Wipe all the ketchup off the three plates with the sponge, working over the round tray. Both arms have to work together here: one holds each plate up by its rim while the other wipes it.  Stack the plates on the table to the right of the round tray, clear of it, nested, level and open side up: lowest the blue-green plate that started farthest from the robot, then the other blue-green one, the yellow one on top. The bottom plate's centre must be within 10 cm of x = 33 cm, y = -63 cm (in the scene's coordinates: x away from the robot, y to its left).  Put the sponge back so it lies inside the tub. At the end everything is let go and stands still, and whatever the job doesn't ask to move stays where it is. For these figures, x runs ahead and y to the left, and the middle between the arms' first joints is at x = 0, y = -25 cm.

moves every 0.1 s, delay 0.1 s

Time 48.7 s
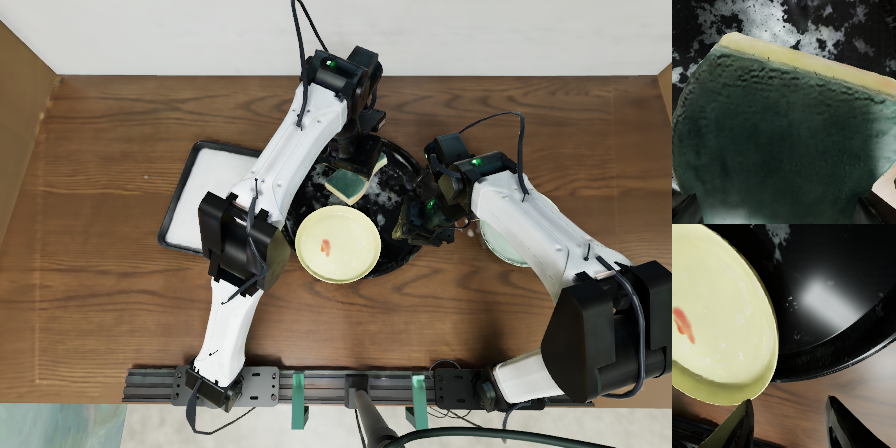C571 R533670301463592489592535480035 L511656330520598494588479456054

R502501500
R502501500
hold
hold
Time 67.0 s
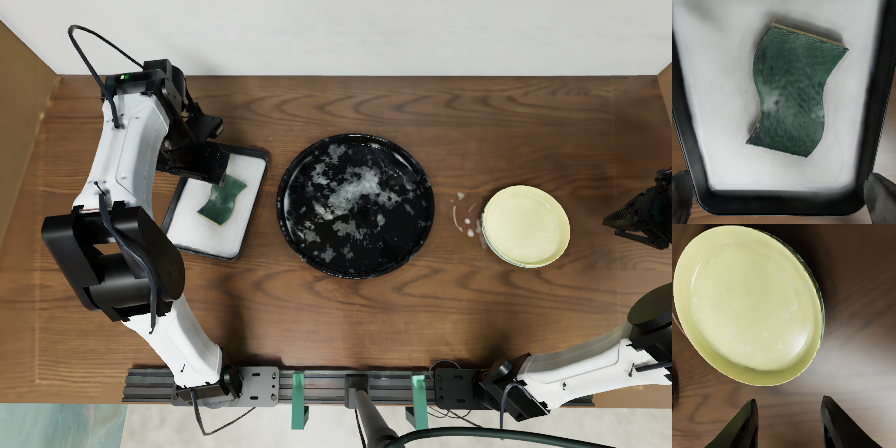C571 R627656302473595517582532453031 L435661330499600500597500476080

L503502500
L502502500
L501502500
hold
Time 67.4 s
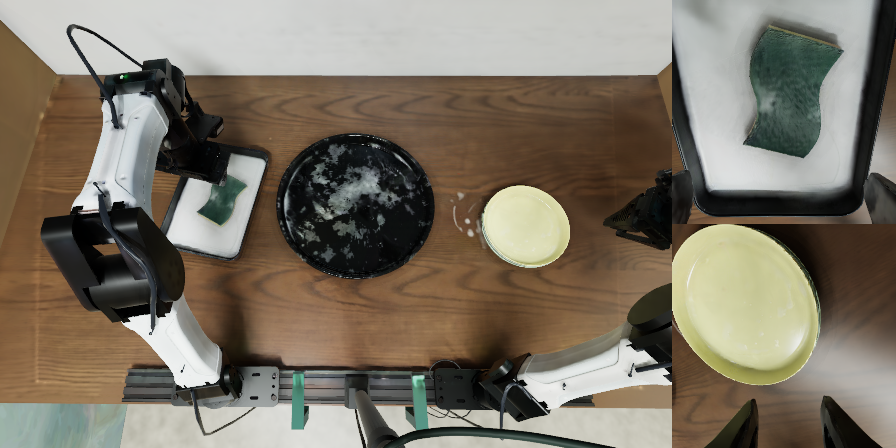C571 R628656302473595516583531453031 L435660330501600500597500476080

hold
hold
hold
hold
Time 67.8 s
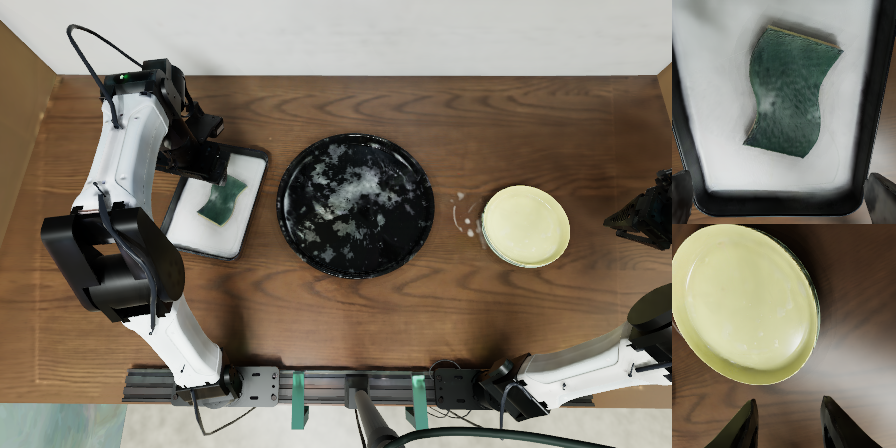C571 R628656302474595516583531453031 L435660330501600500597499476080

hold
hold
hold
hold
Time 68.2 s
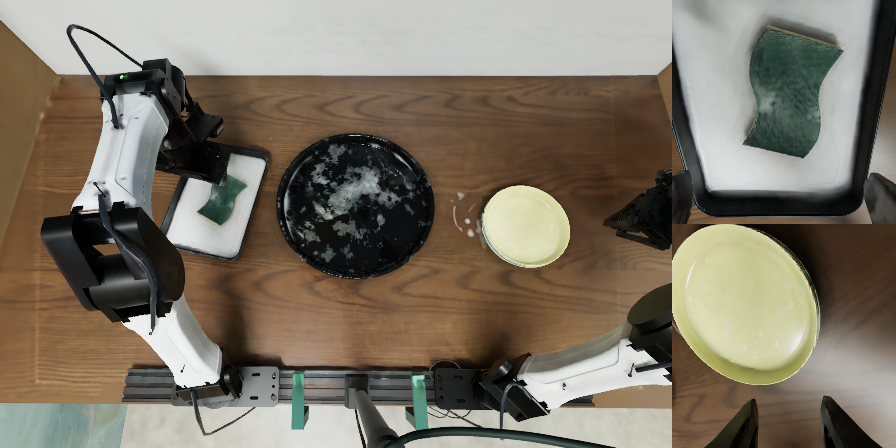C571 R628656302474595516583531453031 L435660330501600500597499476080

hold
hold
hold
hold
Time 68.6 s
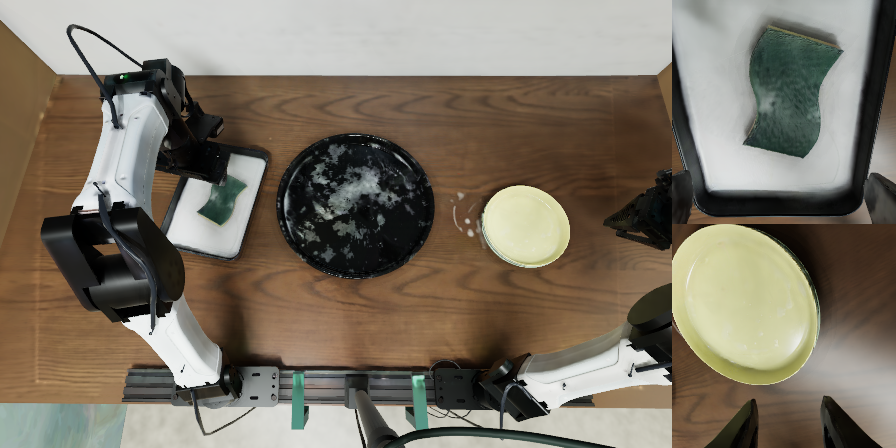C571 R628656302474595516583531453031 L435660330501600500597499476080

done
